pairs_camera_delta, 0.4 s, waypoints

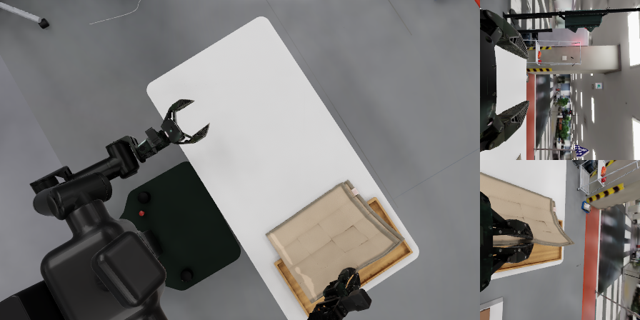R 391 387 1199, 60 -30 74, 55 83 -10, 9. L -119 -178 1231, 83 -56 -1, 56 83 -6, 94. Camera 1440, 0 -7 -100

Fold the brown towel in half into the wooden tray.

R: position x=+30 y=+39 z=-12 rotation rx=-2.0 ry=+2.0 rz=+0.0 grip=-9
